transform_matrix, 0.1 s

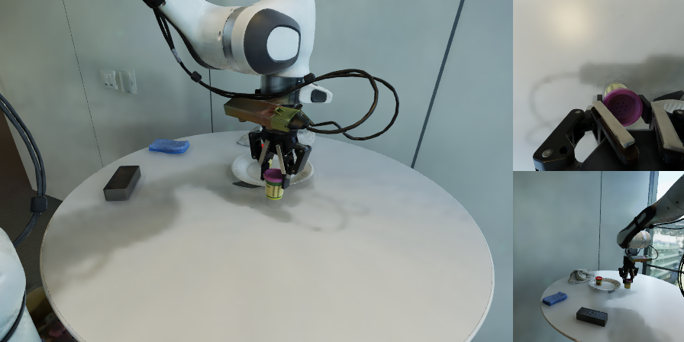R 457 -188 62, -1 2 -100, 29 96 2, 52. Camera -62 -350 346, 84 33 -44, 38 -92 3
matrix: -0.958 0.288 -0.010 0.457 0.287 0.958 0.024 -0.188 0.017 0.020 -1.000 0.062; gripper: 0.052

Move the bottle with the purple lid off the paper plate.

matrix: -0.963 0.271 -0.001 0.454 0.271 0.963 -0.001 -0.192 0.000 -0.001 -1.000 0.065; gripper: 0.012
